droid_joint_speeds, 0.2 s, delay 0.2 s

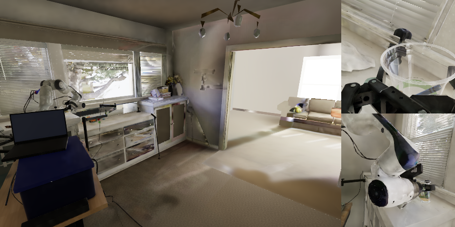R joints -33 12 -6 -127 95 106 25, 601 -181 110, 79 59 -17, 61 -73 30, 88. Camera -2048 -81 601, 79 -56 -25, -58 -82 0

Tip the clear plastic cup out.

[-0.06, -0.17, -0.07, -0.27, 0.24, 0.04, -0.87, 0.00]
